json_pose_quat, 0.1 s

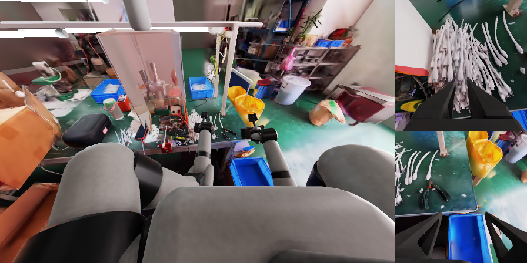R 569 -278 112, 74 -11 -66, 3 -98 20, 89. L 637 37 72, 71 7 -71, -6 -99 -16, 23. Base. Camera 65 59 630, 70 0 -72, 0 -100 0
{"right": {"position": [0.569, -0.278, 0.112], "rotation": [0.087, 0.910, 0.055, 0.402], "gripper": 0.089}, "left": {"position": [0.637, 0.037, 0.072], "rotation": [0.061, -0.921, 0.058, -0.379], "gripper": 0.023}, "base": [0.000, 0.000, 0.000]}

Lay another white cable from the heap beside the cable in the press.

{"right": {"rotation": [0.087, 0.910, 0.055, 0.401]}, "left": {"position": [0.641, 0.036, 0.068], "rotation": [0.061, -0.921, 0.062, -0.380]}}
